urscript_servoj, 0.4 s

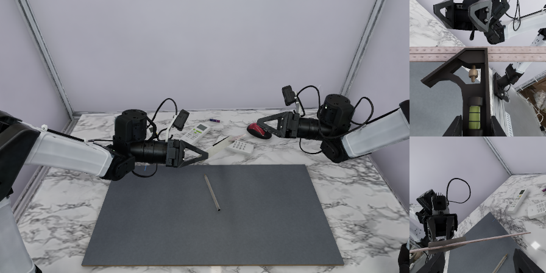R joints 17 108 50 59 -59 41, 385 -138 211, 26 96 0, 73 -20 -65, 67. L joints -35 102 51 37 54 -33, 283 33 191, 0 -99 -15, -71 -11 70, 26. Camera -186 36 656, 76 -2 -65, -3 -100 -1
servoj([0.2893, 1.8826, 0.8678, 1.0228, -1.0260, 0.7219]) # right
rq_move(73) # right
servoj([-0.6055, 1.7851, 0.8824, 0.6443, 0.9456, -0.5777]) # left
rq_move(185) # left

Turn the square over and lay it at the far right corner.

servoj([0.4233, 1.9006, 0.8938, 1.0127, -1.0527, 0.7216]) # right
servoj([-0.6210, 1.9560, 0.9182, 1.0094, 0.9462, -0.7120]) # left
rq_move(255) # left
